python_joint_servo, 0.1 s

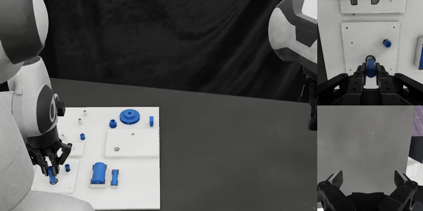R joints 0 -41 0 -152 -1 112 46, 335 -253 315, 2 -2 -100, -100 1 -2, 85. L joints -2 -5 18 -164 3 156 -38, 328 340 68, -6 -2 -100, 11 -99 1, 15. Camera -340 -7 908, 74 8 -67, 10 -99 0
right.servo_j([-0.006, -0.717, 0.003, -2.659, -0.014, 1.962, 0.794])
right.gripper.move(0.085)
left.servo_j([-0.038, -0.087, 0.320, -2.865, 0.059, 2.720, -0.660])
left.gripper.move(0.015)

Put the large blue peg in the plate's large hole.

left.servo_j([-0.043, -0.071, 0.320, -2.859, 0.052, 2.726, -0.655])
left.gripper.move(0.000)
